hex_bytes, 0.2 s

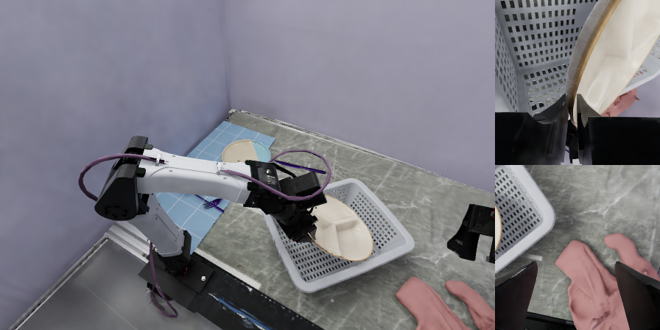R 467 462 195, 19 74 65, 96 0 -28, 86. L 153 556 269, 44 88 19, 79 -48 38, 8. Camera 703, -1 73 68, 100 1 0

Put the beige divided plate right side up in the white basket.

8087FF7FF8097F37FF0057BC84F81B7DA8387E3FFF
